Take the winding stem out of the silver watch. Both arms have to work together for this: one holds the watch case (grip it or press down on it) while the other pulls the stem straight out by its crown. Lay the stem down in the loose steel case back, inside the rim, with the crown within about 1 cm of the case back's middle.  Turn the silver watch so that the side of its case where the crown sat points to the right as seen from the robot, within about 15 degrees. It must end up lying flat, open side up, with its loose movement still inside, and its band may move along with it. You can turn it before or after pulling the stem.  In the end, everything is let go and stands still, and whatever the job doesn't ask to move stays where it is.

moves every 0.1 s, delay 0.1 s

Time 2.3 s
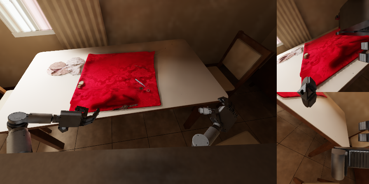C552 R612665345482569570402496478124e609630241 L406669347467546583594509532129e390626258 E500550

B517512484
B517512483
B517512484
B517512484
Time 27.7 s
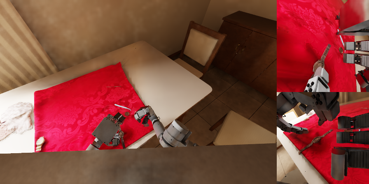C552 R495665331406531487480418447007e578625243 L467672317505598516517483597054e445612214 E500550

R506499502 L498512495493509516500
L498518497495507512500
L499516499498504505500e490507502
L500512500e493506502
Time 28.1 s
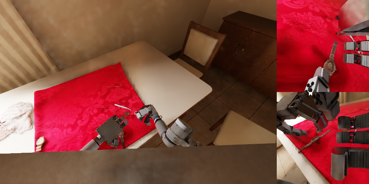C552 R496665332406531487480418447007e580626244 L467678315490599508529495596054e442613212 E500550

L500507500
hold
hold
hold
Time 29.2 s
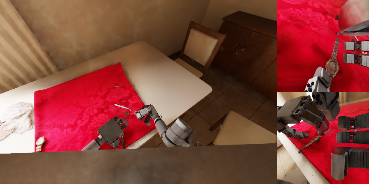C552 R496665332406531487480418447007e580626244 L467681315490599509530495595054e440615213 E500550

L500503500
L500503500
hold
L500501500
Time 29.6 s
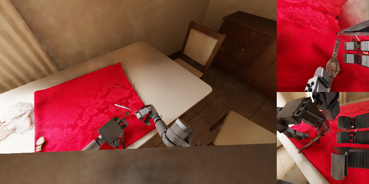C552 R496665332406531487480418447007e580626244 L467682315490599508530495595054e440615214 E500550

L500502500
L500503500
L500503500
L500503500
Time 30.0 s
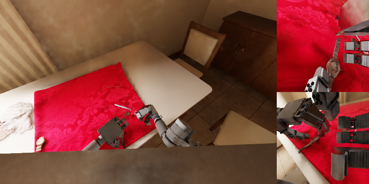C552 R496665332406531487480418447007e580626244 L467683315490599508530495595054e440615214 E500550

L500502500
L500502500
L500503500
L500503500
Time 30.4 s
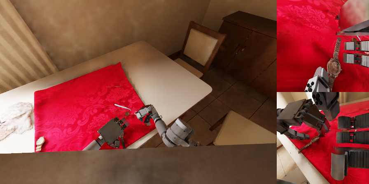C552 R496665332406531487480418447007e580626244 L467683315490599508530495595054e440615214 E500550

hold
L500502500
L500503500
L500502500
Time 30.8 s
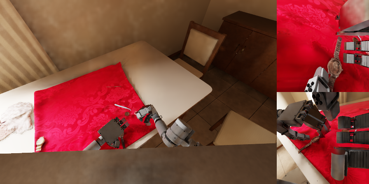C552 R496665332406531487480418447007e580626244 L467684315490599508530495595054e440616215 E500550

L500502500
L500503500
hold
L500502500
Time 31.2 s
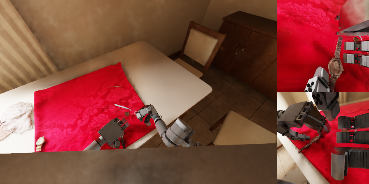C552 R496665332406531487480418447007e580626244 L467685315490599508530495595054e440616215 E500550

L500502500
hold
L500502500
L500503500
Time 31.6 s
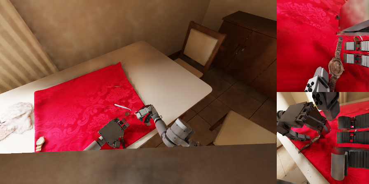C552 R496665332406531487480418447007e580626244 L467685315490599508530495595054e439616215 E500550

L500502500
L500502501
L500503500
L500500500
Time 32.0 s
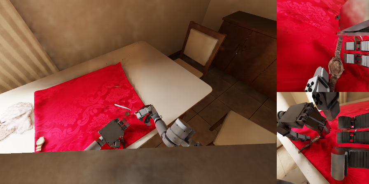C552 R496665332406531487480418447007e580626244 L467686315491599509530494595054e439616216 E500550

hold
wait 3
L501500500
L503500500
L503500500
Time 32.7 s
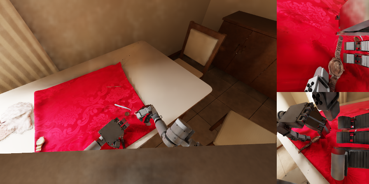C552 R496665332406531487480418447007e580626244 L467686316490599509530494595054e439616216 E500550

hold
L501501500
L500502500
hold
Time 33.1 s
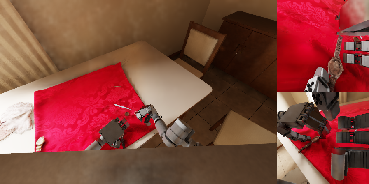C552 R496665332406531487480418447007e580626244 L468686316490599509530494595054e440616216 E500550

hold
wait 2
L501500500500500500496
hold
hold
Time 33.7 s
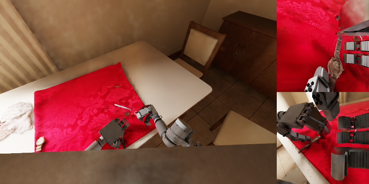C552 R496665332406531487480418447007e580626244 L468686315490599509530495595051e440616216 E500550

hold
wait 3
L500501500500500500496
hold
L500501500500500500496
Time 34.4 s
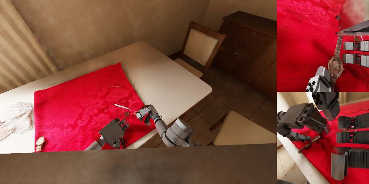C552 R496665332406531487480418447007e580626244 L468686315490599508530495595046e440616216 E500550

hold
hold
hold
hold
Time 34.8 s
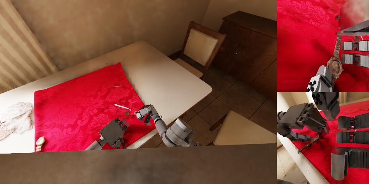C552 R496665332406531487480418447007e580626244 L468686315490599509530495595039e440616216 E500550

hold
L500502500
hold
L500501500
L499502500
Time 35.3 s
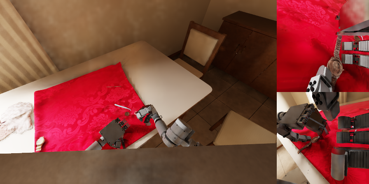C552 R496665332406531487480418447007e580626244 L468686315490599509530495595039e440616216 E500550

L499502500
L500502500
hold
L500500500
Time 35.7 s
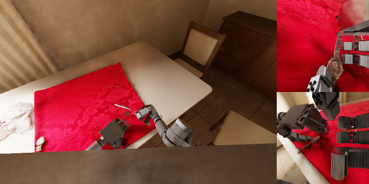C552 R496665332406531487480418447007e580626244 L468687315491599509530494595039e440616216 E500550

hold
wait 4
L500501500500500500490
L500501500500500500490
hold
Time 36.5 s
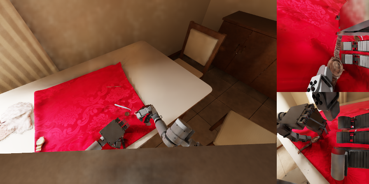C552 R496665332406531487480418447007e580626244 L468687316491599509530494595035e440616216 E500550

hold
hold
hold
hold
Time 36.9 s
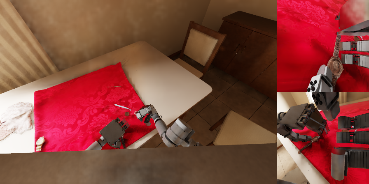C552 R496665332406531487480418447007e580626244 L468687316490599509530494595034e440616216 E500550

hold
hold
hold
hold
hold
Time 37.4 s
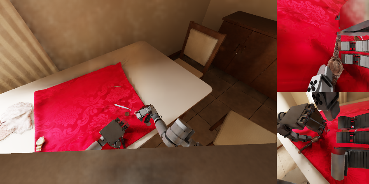C552 R496665332406531487480418447007e580626244 L468687316490599509530494595032e440616216 E500550

hold
L500498501500498500500
L499496501500496500500
L499495501500493499500
L500495501501491498500
L501496501501491498496
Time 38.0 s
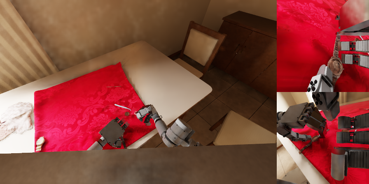C552 R496665332406531487480418447007e580626244 L467685316490599509521493598032e443613215 E500550

L501496501500492498500
L500497501500494498506e503496495
L500498501500495499500e498500495
hold
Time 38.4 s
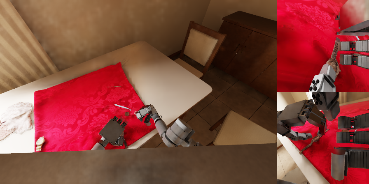C552 R496665332406531487480418447007e580626244 L467684317491599508511493599024e447610214 E500550

hold
hold
hold
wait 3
L500500500500500500517
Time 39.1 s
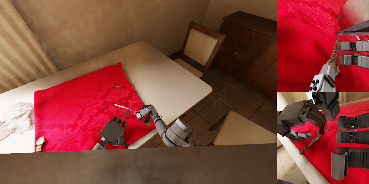C552 R496665332406531487480418447007e580626244 L467684317491599508510493599024e447610213 E500550

L500500500500500500517
L500501500500500500507
hold
hold
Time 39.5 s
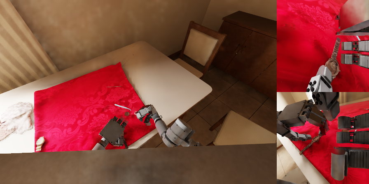C552 R496665332406531487480418447007e580626244 L467684317491599508510493599038e446611213 E500550

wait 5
L500499500499502501500
L500499500499505502500
L500498500499508504506
L501498500498510505506
L501497501499511505508
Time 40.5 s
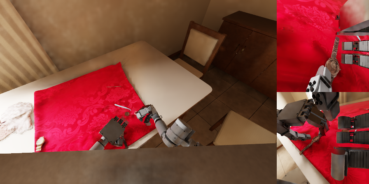C552 R496665332406531487480418447007e580626244 L468683316488599507520496598042e443613213 E500550

L500497501499511505506e479513500
L499499501499506504506
L499502501500502502500
L500503500499502501500
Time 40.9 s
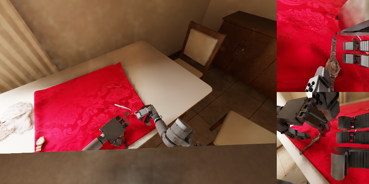C552 R496665332406531487480418447007e580626244 L468683317484599507529498596050e437616213 E500550

L500502500
hold
hold
hold
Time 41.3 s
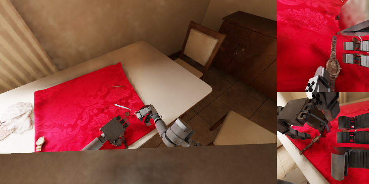C552 R496665332406531487480418447008e580626244 L468683317484598506531499595050e437616213 E500550

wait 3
L500501500
L501502501
L501503501
L501503501
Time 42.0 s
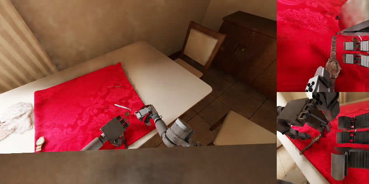C552 R496665332406531487480418447008e580626244 L468684317484598506531499595050e437617213 E500550

L500502501
L500502501
L500503500
L500503500
